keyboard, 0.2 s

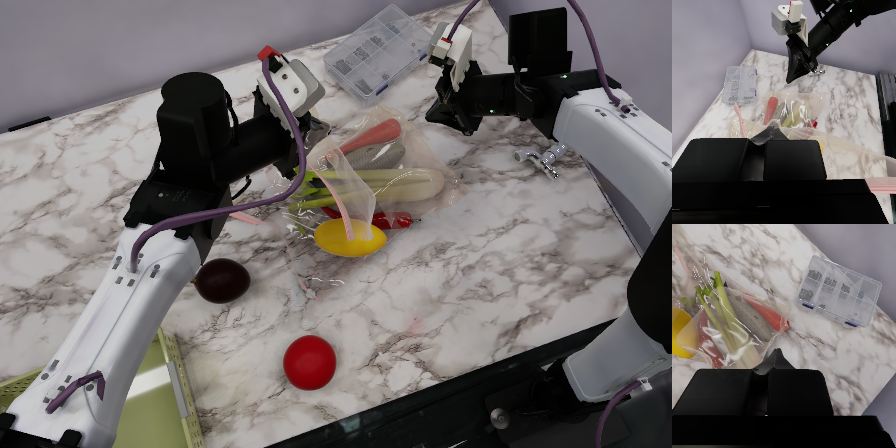R 151 608 402, -72 58 37, 43 -4 90, 0. L -26 508 312, 77 26 59, 60 3 -80, 0. Camera 743, -1 95 33, 100 1 0

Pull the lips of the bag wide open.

L> d21 r9 w15
